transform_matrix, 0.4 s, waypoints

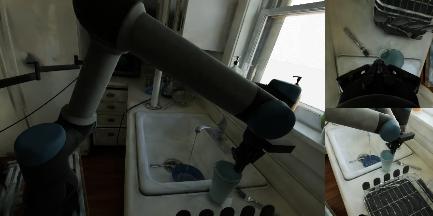R 558 -269 152, -10 3 -99, -96 25 10, 4. Camera 82 -461 525, 50 76 -42, 86 -49 14
matrix: -0.249 -0.963 -0.100 0.558 -0.969 0.248 0.026 -0.269 0.000 0.103 -0.995 0.152; gripper: 0.004

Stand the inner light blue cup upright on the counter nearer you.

matrix: -0.249 -0.963 -0.098 0.558 -0.968 0.248 0.024 -0.270 0.001 0.101 -0.995 0.289; gripper: 0.000
